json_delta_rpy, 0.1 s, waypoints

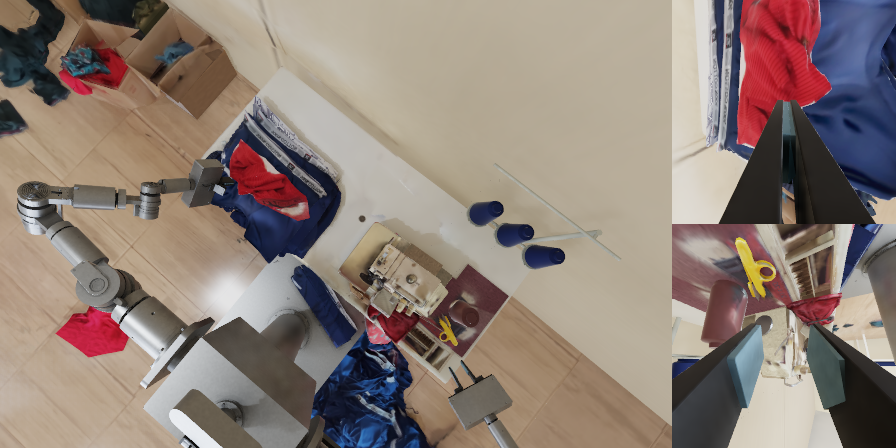R 357 -476 149, 31 70 -65, -92 40 -1, 34. L 356 485 103, 52 -23 -82, -85 -9 -52, 0. Camera 369 26 1308, 9 7 -99, 63 -78 0

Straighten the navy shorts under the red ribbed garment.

{"right": {"position": {"x": 0.0, "y": 0.0, "z": -0.1}, "rotation": {"roll": -0.5, "pitch": 0.2, "yaw": 0.0}, "grip": 0.40}, "left": {"position": {"x": -14.0, "y": -39.8, "z": 4.0}, "rotation": {"roll": -0.3, "pitch": 10.4, "yaw": -1.2}}}
